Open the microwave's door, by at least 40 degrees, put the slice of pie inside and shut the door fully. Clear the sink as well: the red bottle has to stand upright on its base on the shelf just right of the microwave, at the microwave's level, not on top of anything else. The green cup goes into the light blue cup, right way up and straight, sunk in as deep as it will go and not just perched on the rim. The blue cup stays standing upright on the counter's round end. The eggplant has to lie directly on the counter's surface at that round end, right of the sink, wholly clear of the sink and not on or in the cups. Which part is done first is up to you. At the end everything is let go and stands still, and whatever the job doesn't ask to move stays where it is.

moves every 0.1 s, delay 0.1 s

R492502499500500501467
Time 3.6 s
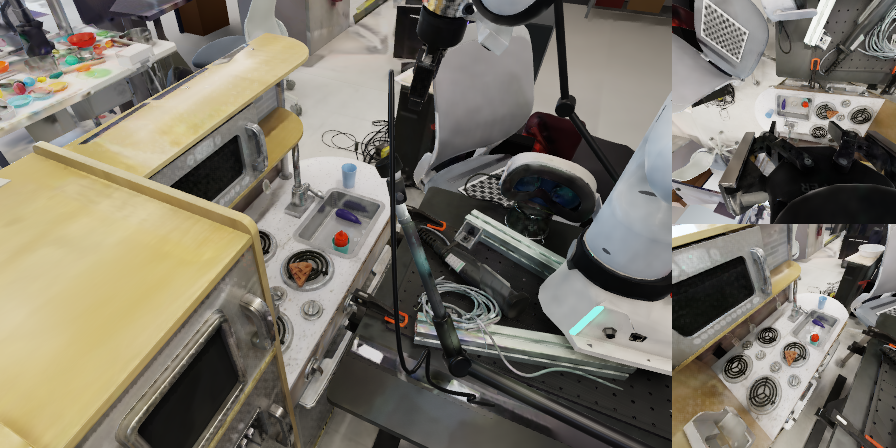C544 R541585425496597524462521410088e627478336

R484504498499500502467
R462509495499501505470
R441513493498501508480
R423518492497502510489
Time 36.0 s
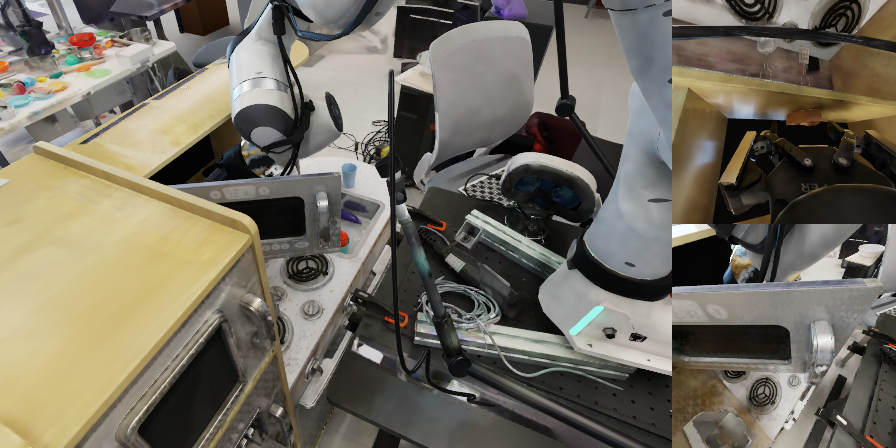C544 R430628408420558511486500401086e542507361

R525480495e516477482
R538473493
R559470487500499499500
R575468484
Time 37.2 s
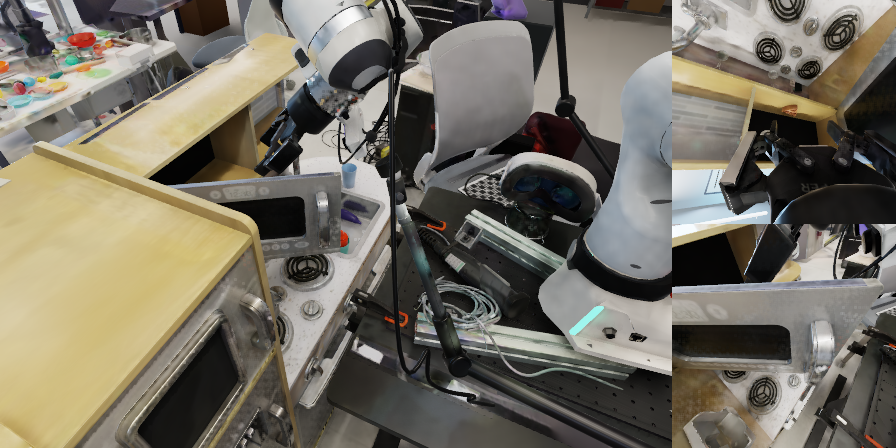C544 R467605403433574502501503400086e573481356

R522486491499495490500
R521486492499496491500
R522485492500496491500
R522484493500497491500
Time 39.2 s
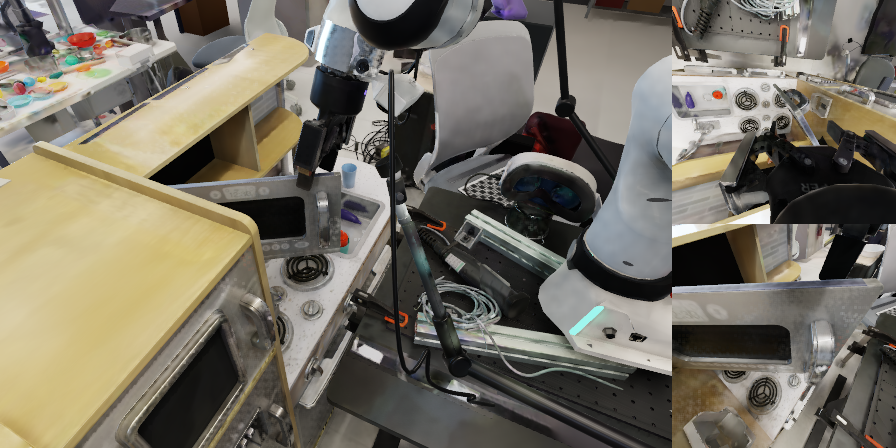C544 R493597373476595480465472411086e604474352

R478520566508504503500
R474509576510503505500
R468504579512503506500
R463504578514502507500
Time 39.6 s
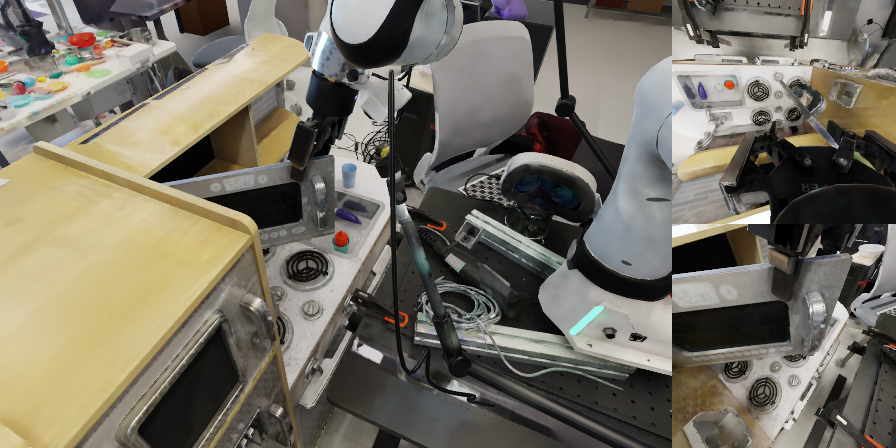C544 R489602390471595489462478410086e595475355

R456505575515502507500
R450506572516502506500
R447508564515501505500
R446508558514501505500
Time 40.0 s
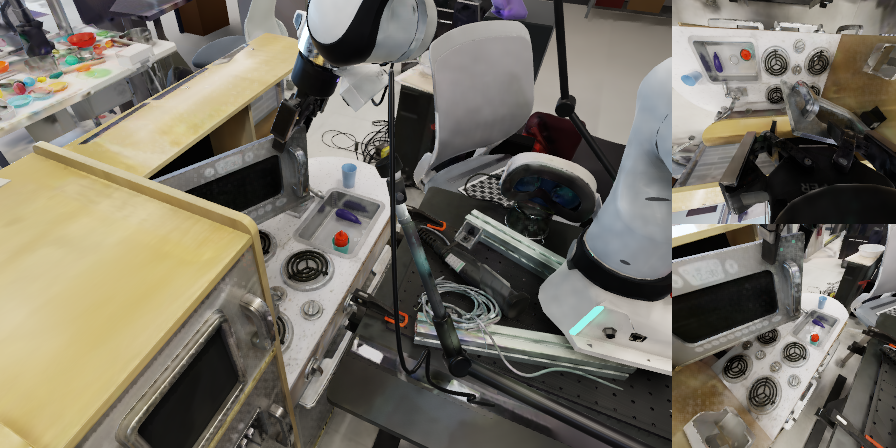C544 R478600409462593504461488409086e586477358

R452509547512500504500
R458509540510500503500
R467509531507500502500
R474508524505500501500
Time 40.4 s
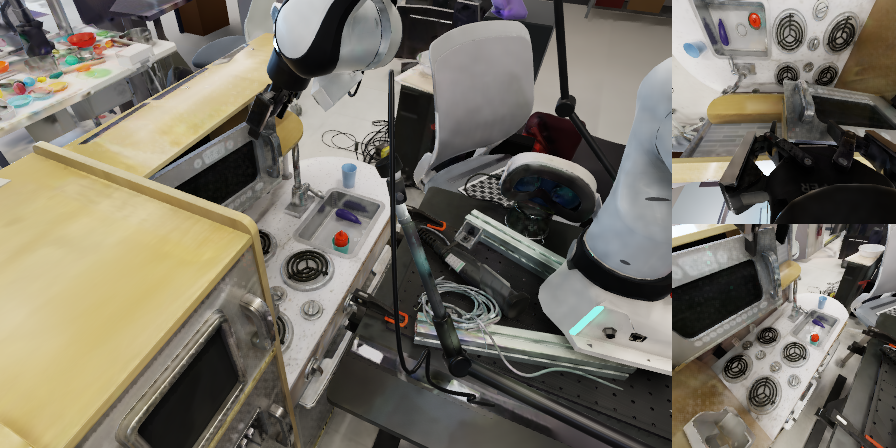C544 R466600421458589515461496408086e575481361

R481508519504500501500
R485507516503500500500
R488507514
R489506513502500500500
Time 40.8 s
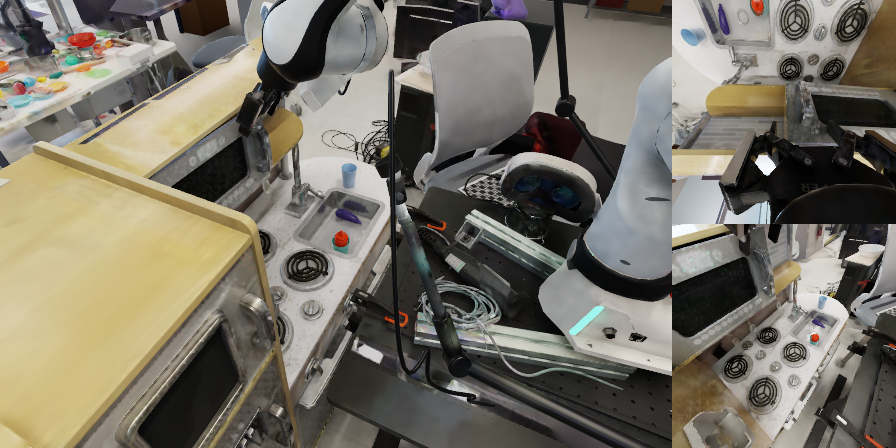C544 R462600424456588517461499408086e571483362

R491506511
R492507510
R493507509
R494507509
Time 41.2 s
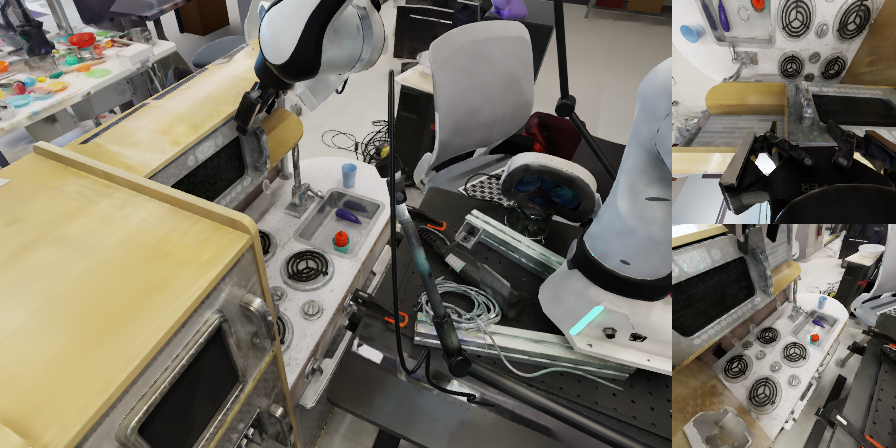C544 R461600425456588518461499408086e570484362

R494507509
R495507509
R495507507
R496505505
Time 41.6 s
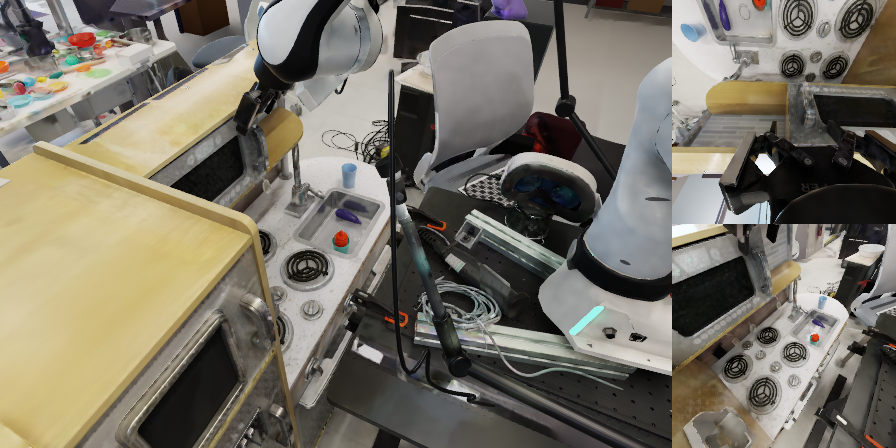C544 R460601426456588518462500408087e569484363

R496502502
R495499501
R495497501
R495496501
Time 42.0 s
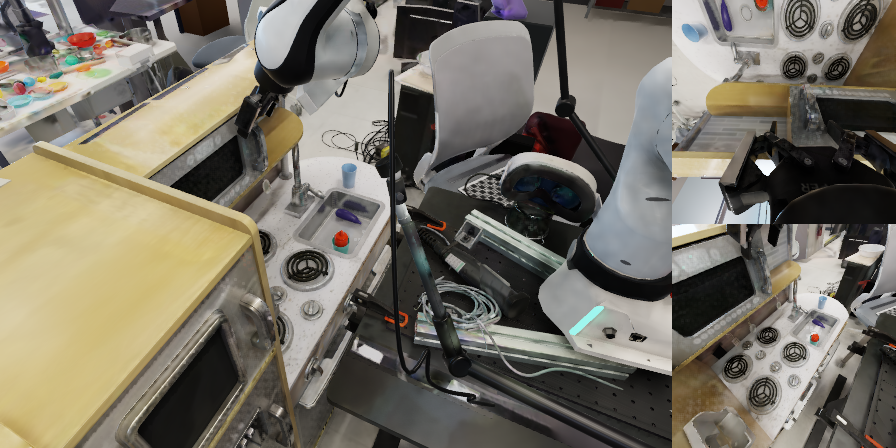C544 R460602427457588518462501408087e567485363

R495496501
R502495497
R510494493
R531494485500502501500
R553493477499504500500
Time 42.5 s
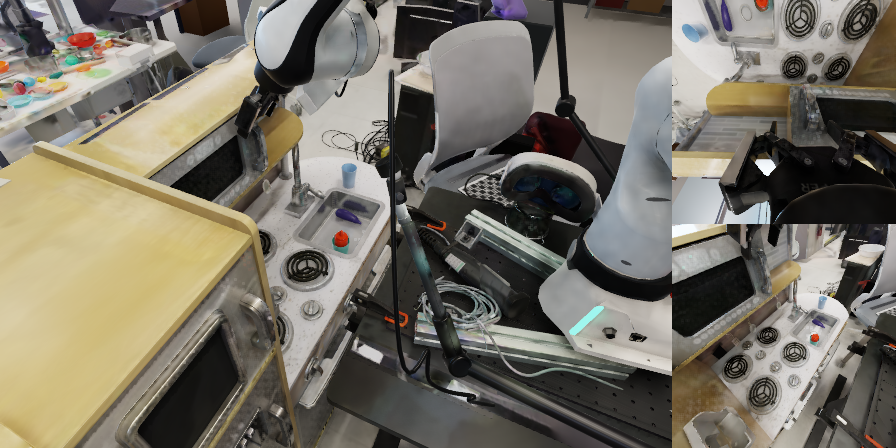C544 R461602427457588519461501408087e568485362

R571511483494513496500
R582529490488522492500
R581546502484529489500
R576559509482532487500
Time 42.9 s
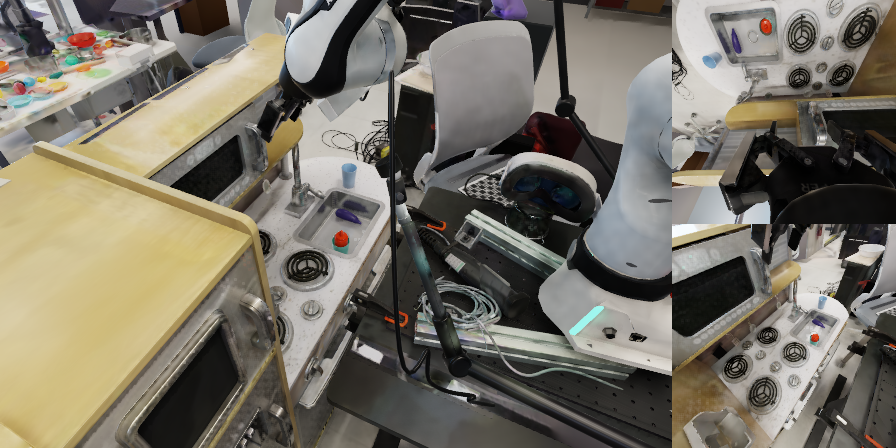C544 R475606428463590522449499414087e571483360

R564569511482532486500
R554577512483532486500e465524520
R542586510485529487500e455534526
R532591509486527489500
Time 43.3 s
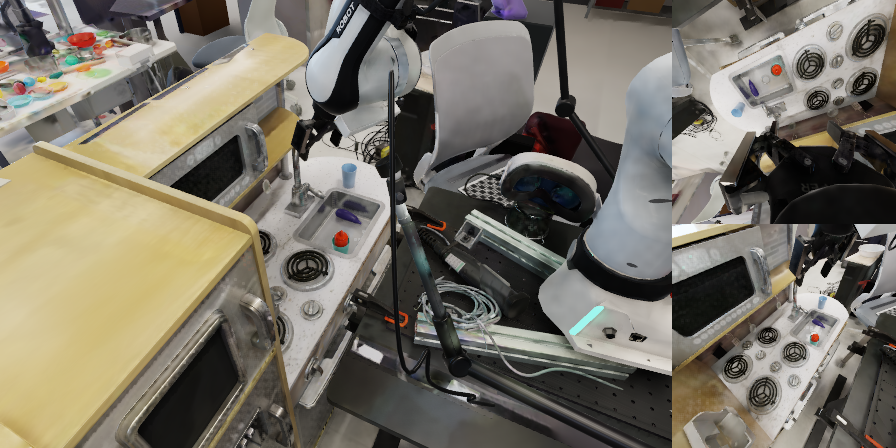C544 R494625433480597516424495435087e565487363

R524595506487524490500
R517596503487522491500
R512590500488519493500
R509582499489517494500
